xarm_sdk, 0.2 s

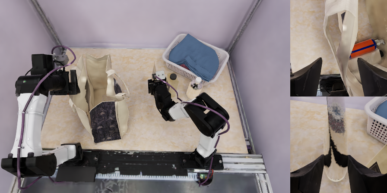R 403 -71 123, 97 20 -14, 20 -98 1, 43. L 250 306 275, 57 -6 -82, -1 -100 7, 66. Camera -159 -41 965, 48 2 -88, 2 -100 -1
right.set_servo_cartesian([402.7, -71.0, 122.8, 175.8, -82.1, 16.0])
right.set_gripper_position(422)
left.set_servo_cartesian([250.4, 306.1, 274.8, 174.8, -34.9, 2.7])
left.set_gripper_position(641)

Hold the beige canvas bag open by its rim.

right.set_servo_cartesian([401.8, -69.1, 123.0, 176.1, -81.8, 16.1])
right.set_gripper_position(5)
left.set_servo_cartesian([255.1, 306.0, 264.9, 175.3, -36.9, 1.8])
left.set_gripper_position(634)
